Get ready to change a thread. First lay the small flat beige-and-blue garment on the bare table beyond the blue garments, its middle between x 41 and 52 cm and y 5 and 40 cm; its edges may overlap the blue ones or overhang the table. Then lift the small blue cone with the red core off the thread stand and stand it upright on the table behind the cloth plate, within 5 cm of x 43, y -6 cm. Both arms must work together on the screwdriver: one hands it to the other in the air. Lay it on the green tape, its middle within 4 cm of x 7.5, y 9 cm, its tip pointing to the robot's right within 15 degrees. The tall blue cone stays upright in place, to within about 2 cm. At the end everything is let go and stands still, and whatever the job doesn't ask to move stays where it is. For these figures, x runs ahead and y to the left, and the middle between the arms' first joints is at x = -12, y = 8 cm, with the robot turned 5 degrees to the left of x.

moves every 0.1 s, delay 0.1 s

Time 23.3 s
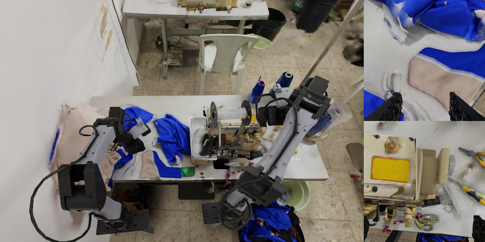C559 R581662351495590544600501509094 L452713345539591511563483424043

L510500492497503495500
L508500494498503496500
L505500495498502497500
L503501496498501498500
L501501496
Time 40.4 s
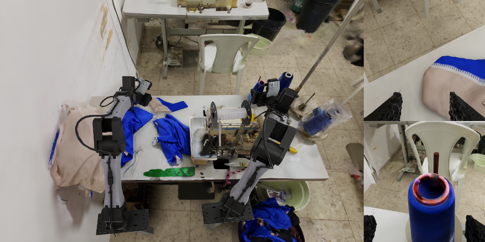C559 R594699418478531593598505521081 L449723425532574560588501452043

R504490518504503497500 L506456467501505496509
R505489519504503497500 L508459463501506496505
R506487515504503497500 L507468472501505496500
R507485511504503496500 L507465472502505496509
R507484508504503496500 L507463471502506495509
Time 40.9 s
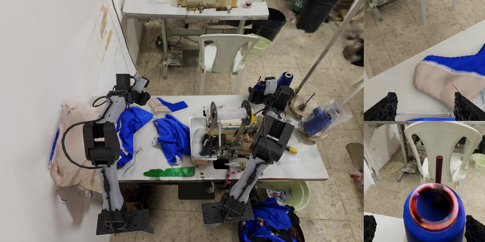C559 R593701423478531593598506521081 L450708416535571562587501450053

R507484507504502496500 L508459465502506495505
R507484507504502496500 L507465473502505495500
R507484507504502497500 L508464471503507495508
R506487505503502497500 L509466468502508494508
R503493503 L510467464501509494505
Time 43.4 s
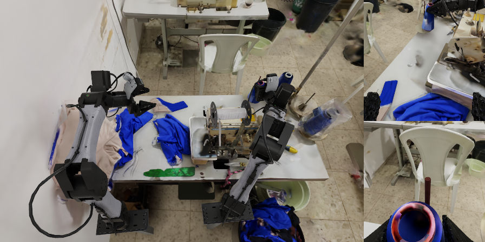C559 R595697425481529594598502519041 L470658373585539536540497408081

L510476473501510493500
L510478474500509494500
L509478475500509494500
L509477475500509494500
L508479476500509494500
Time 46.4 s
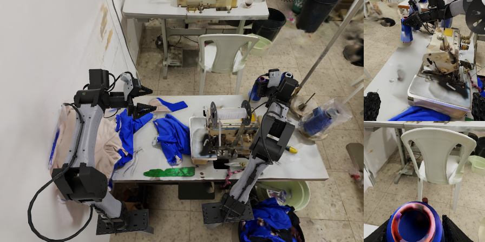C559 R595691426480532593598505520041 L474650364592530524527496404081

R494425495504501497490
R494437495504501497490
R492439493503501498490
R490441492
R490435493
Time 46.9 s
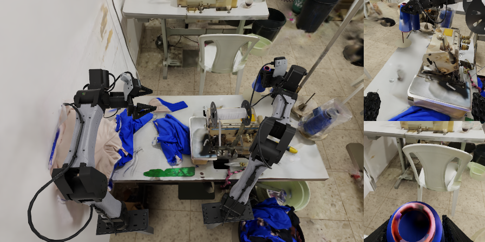C559 R596674427480531593598504520041 L474650364592530524527496404081

R490444493503500498490
R485445491503499498490
R480450488501497499490
R480455488501497499490
R471453486502494498490
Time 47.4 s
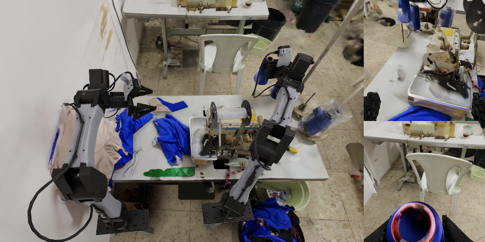C559 R594659427479530593598504521041 L473650364592530524527496404081

R464459483502491498490
R457458479501489498490
R453450475503488497490
R452444472505487497490
R452444469506487497490
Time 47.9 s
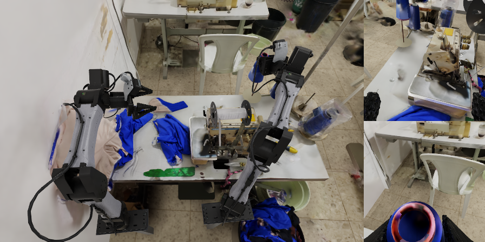C559 R584653424470533589595506530041 L473650364592530524527496404081

R453447467506487497490
R454452466505487498490
R454456466504487498490
R454459466504487498490
R453462465504486498490
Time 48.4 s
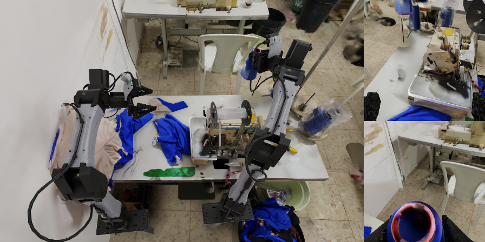C559 R570641416457532585590505543041 L473650364592530524527496404081

R453464465504486499490
R452466465504486499490
R452469465504485499490
R451472466504485498490
R452474467504485498490
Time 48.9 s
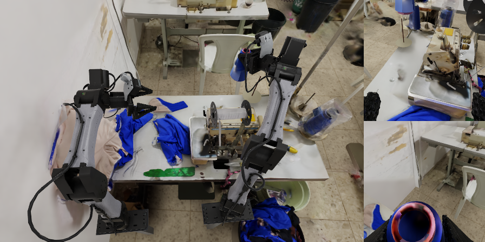C559 R556635408445531577582505557041 L473650364592530524527496404081

R451477468503485498490
R451478468503484498490
R451481468503484498490
R451484469503484498490
R451488470502484498490
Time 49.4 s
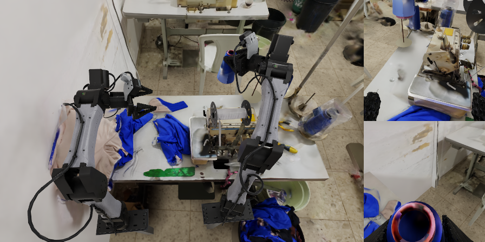C559 R540633402432532566571504570041 L473650364592530524527496404081

R451490470502483498490
R451491470502483499490
R452494471502483499490
R453497470501483499490
R454499469501482499490
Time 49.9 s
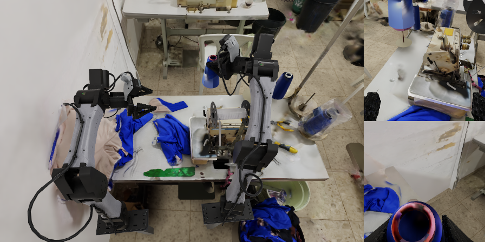C559 R523634396422535552556502583041 L473650364592530524527496404081

R455500467500482500490
R457500466500482500490
R458501465500482500490
R458502464500482501490
R459502462499482501490
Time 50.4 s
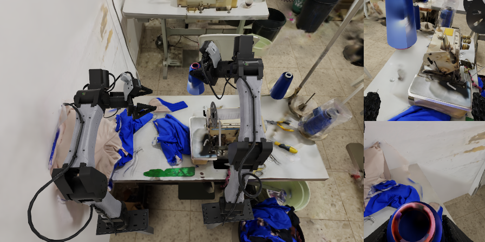C559 R507636388414536535538501593041 L473650364592530524527496404081

R460503461499482501490
R462504459498482502490
R463505458497482502490
R465504456497482502490
R466501453498481502490
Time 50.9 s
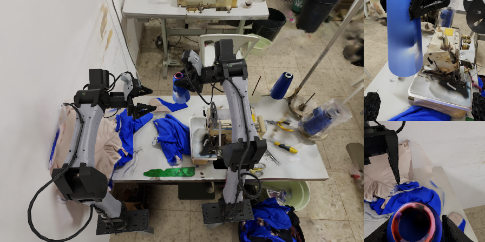C559 R492640378409537516518500598041 L473650364592530524527496404081

R477500462497486503490 L512500502500503502500
R488498472497491503490 L524500503500507504500
R497497481496496503490 L523503503499506504500
R499496483497497502490 L522515506494505504500
R500496484497497502490 L517525509491502505500
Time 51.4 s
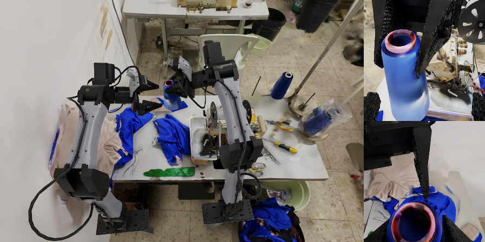C559 R485641371407537506506499600041 L480644363593530521520505402081

R500495484497497502490 L514524510491501504500
R500495485497498502490 L514522508492501503500
R500494488498499502490 L511519509492499502500
R500495492 L511519511493499502500
R500496497 L509518511493498501500
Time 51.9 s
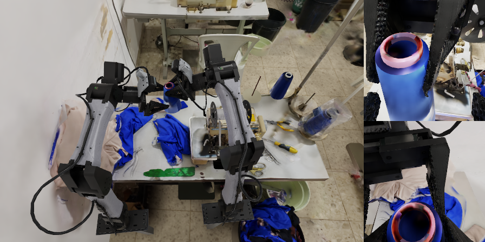C559 R485640367407536503504502600041 L486646363593534517517503402081

L508519512493498501494
R500502502 L507520512493498501494
R500502502 L508522511493498501495
R500502503 L509523511493499501500
R500502502 L509524510493499502500
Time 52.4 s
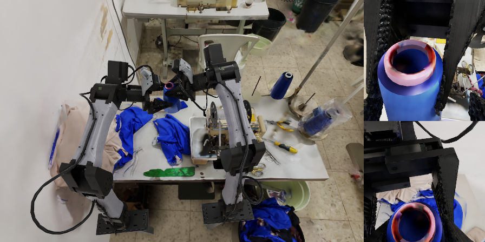C559 R485639366406535503503501600041 L489645364593533517517503402076

R500502502 L506522510493499502500
R500502502 L503523510493498502500
R500502502 L501523510493498501500
R500502502 L501523510493498501500
R500502502 L501522509493499501500
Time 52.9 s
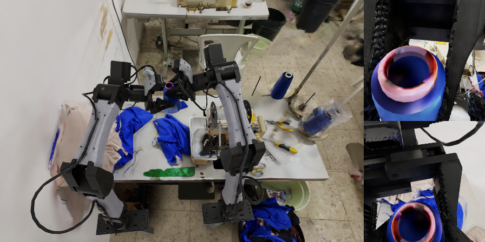C559 R485639366406535503503502600041 L491646365593533518518503402076

R500502502 L501520508493499502500
R500502502 L501519507494499502460
R500502502 L500516506495499501460
R500502502 L500509502497499501460
R499500503 L500507499496500500460
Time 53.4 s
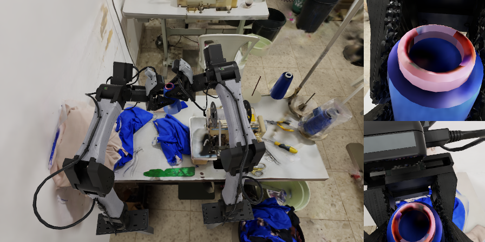C559 R485639366407536502504504600041 L491650367592534518518501402048

R499499503 L500506499496500501460
R499499503 L500506499496500501460
R499499502 L500506499496500501490
R499499502 L500505499497500501490
R499498502 L500504499
R499498502 L500504499
R499498502 L500504499
R499497501 L500503498
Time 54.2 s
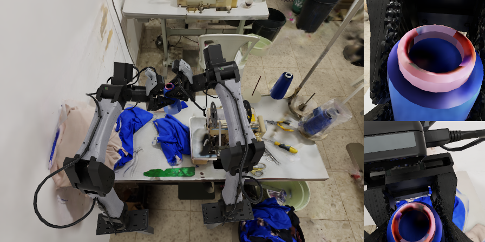C559 R485640367407536502504505600041 L491650368592534517518500402048

R500496500 L500502498
R500496500 L500502498
R499496500 L500502497
R499496500 L500502498
R500496500 L500501498
R500496500 L500501498
R500497500 L500502498
R500497500 L500502498
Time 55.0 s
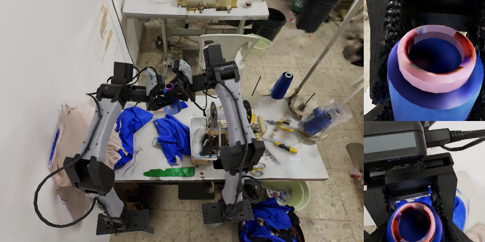C559 R485640367407536502504505600041 L491650368592535517518499402048

R500497501 L500502498
R500497500503499500540 L500502498
R500497500503499500540 L500502498
R500497500502500500540
R502508498494501498513 L500487504508501497490
R502512496491502497508 L500478506512501495490
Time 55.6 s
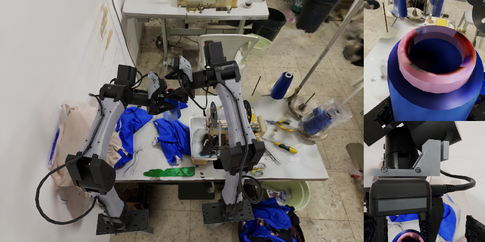C559 R484636368405532503502495600084 L491657365590541513520487403048

R503512496491502496500 L500477506512501494490
R503512496491502496500 L500478506512501495490
R503512496491502497500 L501478505512501495490
R502511498493502497500 L502480503511502495490
R502509499494502497500 L501482502509501496490
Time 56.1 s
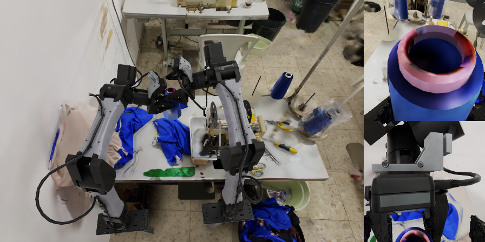C559 R484637367406533503502498600089 L492656366591539514519491402048

R501505499496501498500 L500486500507501497490
R511491501498503501500 L500490500504500499490
R521479504500505503500 L499496500
R528471507501507504500 L493502505
R533470511501508505500 L485506509
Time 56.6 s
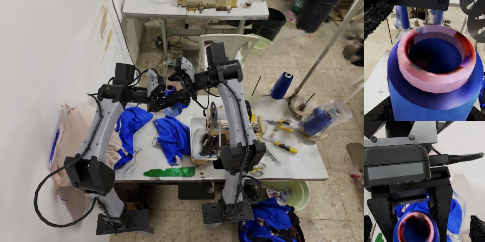C559 R488635367406535505506500600089 L492652366592535515518497402048

R532482518498510505500 L487510519500498502490
R532492523496512504500 L494515528499498504490
R534496526496514503500 L505524536497499506490
R536495529498516502500 L509533542494498508490
R538493531501517502500 L512540543493496509490
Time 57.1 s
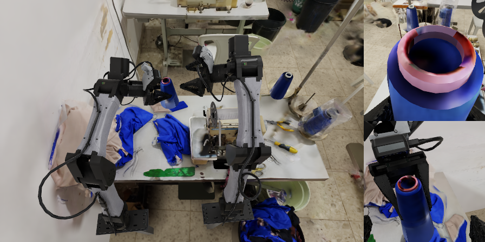C559 R502629373408533521523503597089 L488649375592534520520503402048

R539491532503518501500 L516541540493496509490
R541488528504519501500 L520543535493496509490
R543482522507519501500 L523543534493495508490
R543480517508518500500 L524547533493495507490
R544478515509518500500 L526547534495494506490
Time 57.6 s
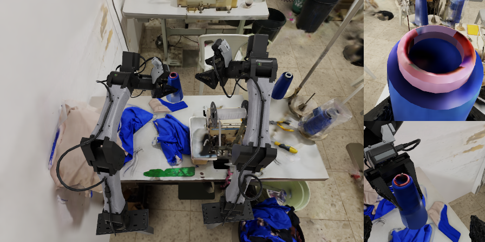C559 R517630383415534540545509589089 L494657387590539520522501402048

R543480514508517499500 L527547535497494505490
R544484513507517498500 L528546536498494504490
R544487512506517497500 L529547536498494504490
R545489511506516497500 L529549537498494504490
R545491508506516496500 L529548537499494504490
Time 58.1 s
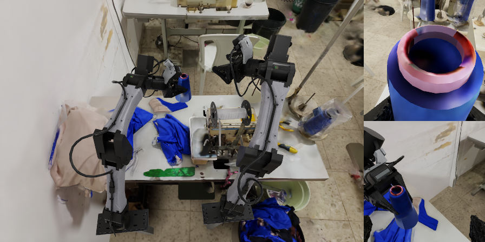C559 R534628388426534558564508577089 L504668396589540521524498403048

R545493507505515495500 L529545536499494504490
R544495505505515494500 L529544536500493504490
R544496505504514493500 L529544535500493504490
R545500504503513493500 L528548532499493504490
R546503503502513493500 L526550531499494504490
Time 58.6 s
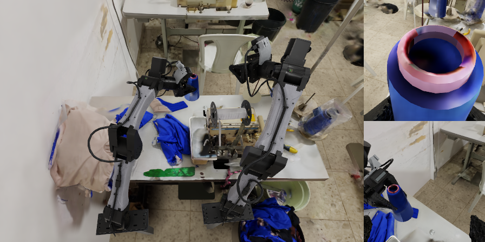C559 R551630391439537570577508563089 L514678406588540524527499404048

R546507500501512492500 L523555527499494504490
R546512497499511492500 L520557524499494504490
R545517495497510492500 L516561518499494504490
R545520493496510492500 L514564515499495504490
R545522492495509493500 L512571512499496505490
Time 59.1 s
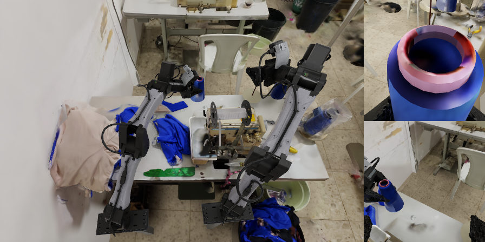C559 R568633388454543578587505549089 L520690412588540526529499404048

R545524491494509493500 L511572511499496505490
R545527489493509494500 L510569509499496504490
R545527488493508494500 L508565508499496504490
R543528485493508495500 L507558507499496504490
R542528483492507495500 L505551508500496504490
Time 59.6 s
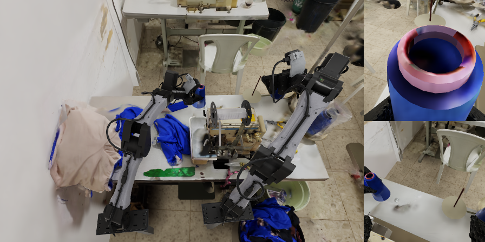C559 R584639383467551579593503537089 L523704412588540526529498404048

R539529481492506495500 L504548507499496504490
R537528479492505495500 L504550505498496505490
R535530479492504494500 L503548504498496505490
R534532480491503494500 L503546504497496505490
R533534482491501493500 L503542503497496505490
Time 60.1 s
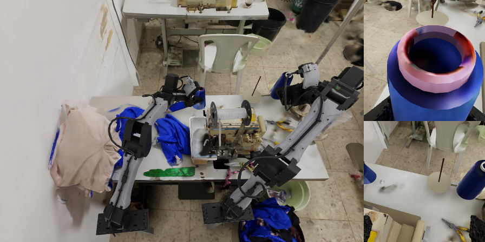C559 R597648374477560577596502527089 L523708413588539527529500404048

R533535483491500492500 L503539504497496505490
R532539484491498492500 L503539503497496505490
R531541485491497491500 L503539503496496506490
R530542487491495490494 L502536501496497505490
R530543489491494489494 L501526501497498504490
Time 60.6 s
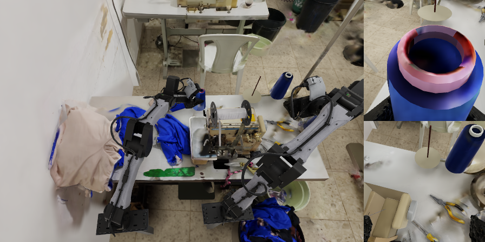C559 R607659367483570570597498525088 L524714414587541528531500405048

R530544492492492487492 L499509501
R531546493492491486495 L498500501
R532547496493489484493 L498500501
R532547497493488483495 L498500501
R530548497493486483493 L498500501
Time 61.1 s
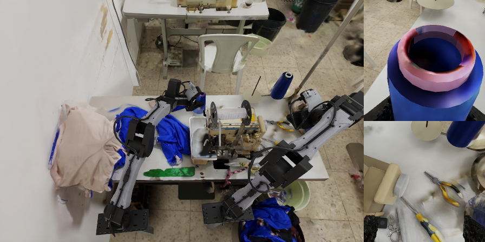C559 R614674362485579559593492535077 L524718414586543528531498405048

R529549496493485482495 L498500501
R527550494493484483493 L498500501
R525551492493484483500 L498500501
R524550491493483484494 L498500501
R523550489493482485500
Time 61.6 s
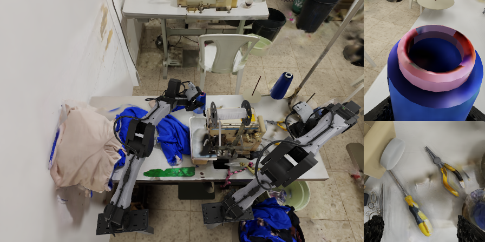C559 R618692359487587548584483552067 L524718414586543528531498405048

R521547489493482486493
R518543489493484487495
R516538491494486489500
R514526495497489491500
R513524496498491493495
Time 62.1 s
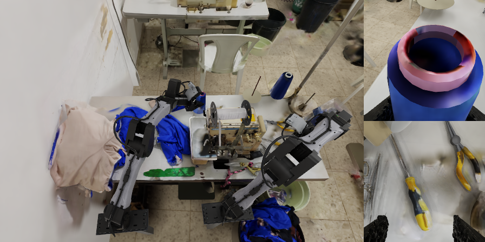C559 R621705354490592539571479567060 L524718414586543528531498405048

R512523495498492494495
R510523494497493495500
R510522495497494496500
R509521496497494496500
R509520496497494496500
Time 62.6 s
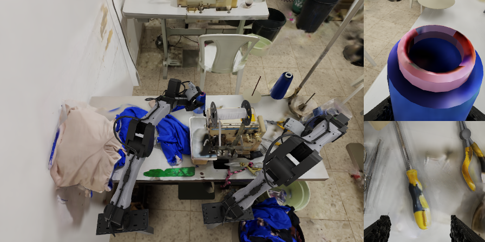C559 R622710353491593536564478573055 L524718414586544528532498405048

R508521495497495497500
R508521495498495497500
R507518496498496498500
R507515497499497498500
R508512499
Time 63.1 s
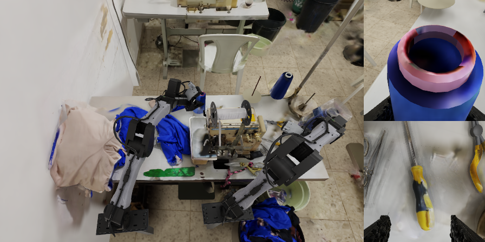C559 R622713351492594534560478577055 L524718414586544528532499405048

R508512499
R507511499
R507511499
R506510498
R504507499
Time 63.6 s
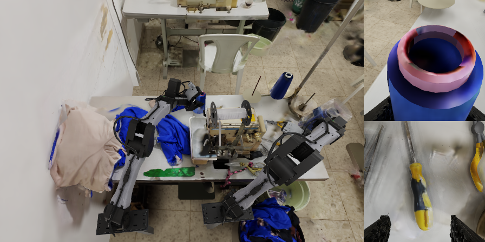C559 R623715351492594533559477577055 L524718414586544528532498405048

R502503500
hold
hold
hold
hold
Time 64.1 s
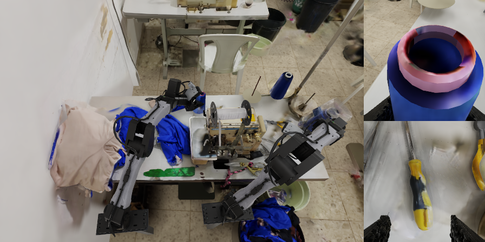C559 R624716351493594533558477578055 L524718414586544528532498405048

R498512503498498500500 L500500500500500500529
R497524506496495499500 L500500500500500500529
R497534508495493499495 L500500500500500500526
R498536510495491498495 L502498499
R498529512497491497500 L502497499
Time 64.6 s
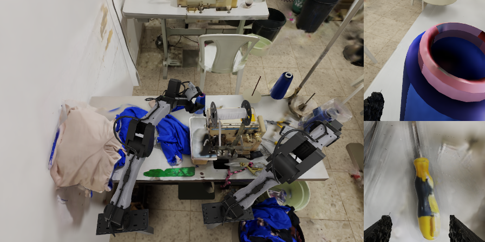C559 R624724351491595529556481580052 L523719414584545529533498406075

R499521512499491497500 L502497499
R499516511500492497500 L491489496
R499515510500493498500 L480481493
R497514509500494499500 L472472488
R496512508500496499500 L465455489503501496500
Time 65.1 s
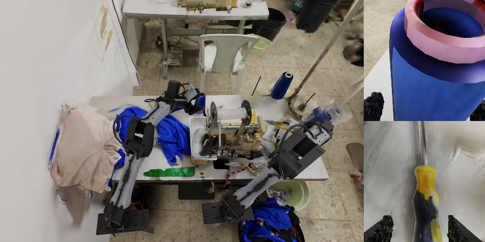C559 R624733353490596527549481585051 L521722412584547527533496406075

R496509507500497499500 L464442488505501495500
R497506506 L467441484506501494500
R497505507 L470447480505502494500
R497504505 L482462483504503495500
R496504505 L482464483504503494500
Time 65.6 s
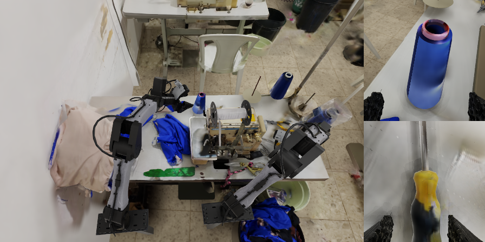C559 R624735354491596527547481586051 L507708408584545530536496407075

R496504505 L479463481504503494500
R496504505 L473459477504502493500
R496504505 L477457483506502494500
R496504505 L480453481506502492500
R496504505 L483454476506503491500
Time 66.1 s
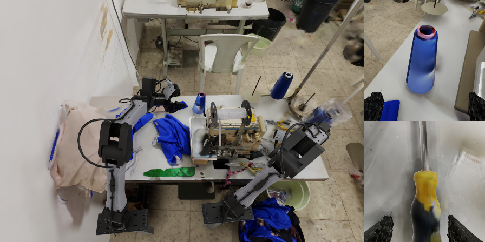C559 R624735354491596527547481586051 L498700402585542532537496407075

R496504504 L481455470504503490500
R496504504 L485461478504503492500
R496504504 L487458477504503490500
R496504504 L490458472503503488500
R496504504 L489458464501503487500
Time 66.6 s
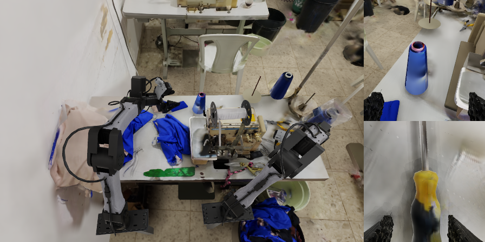C559 R624735354491596527547481586051 L492689395588535533536497407075

R496504505 L492461472502503489500
R496504504 L494457472503503487495
R496504504 L495458468502504486495
R496504504 L495458461500504484500
R496504504 L496460469502504487500
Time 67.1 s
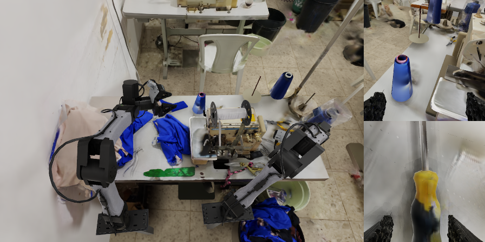C559 R624735354491596526547481586051 L489679384592524532534492406071

R496504504500498501460 L496457469503504486500
R496504504500499501460 L496457467502504485500
R496503504500499501468 L494458461501504484500
R494502501499499502476 L495461467502503487500
R495502501499499502476 L495458467503503487494
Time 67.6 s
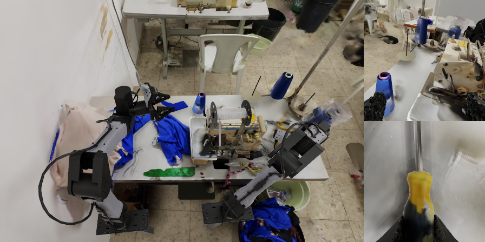C559 R624736355492596527546479586025 L488667374595509530531487406071

R495502501499499502476 L494458465502503486494
R495502501 L493458460501504485500
R495502501 L494463467502503488500
R495502500 L494461466503503488500
R495502500 L493461464502503487500
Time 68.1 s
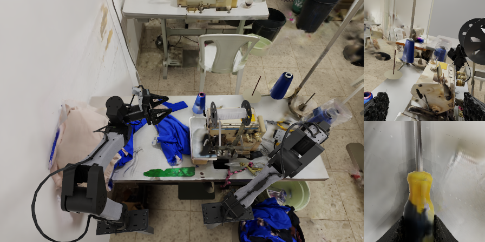C559 R624736355492596527546479586025 L488655363596494527526484405066

R495502501 L493462460501503486500
R495502501 L493466466501502488500
R495502500 L494468469501501489494
R495502500 L494472473500501490494
R495502501 L494477476499500490500
